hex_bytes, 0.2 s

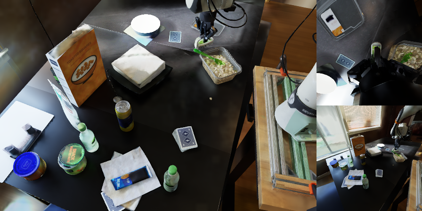R 221 776 919, 3 100 -2, 50 -3 -86, 20. Camera 856, 0 83 56, 100 0 0

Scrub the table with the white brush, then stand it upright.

80C7FB86B8078077FAFFF
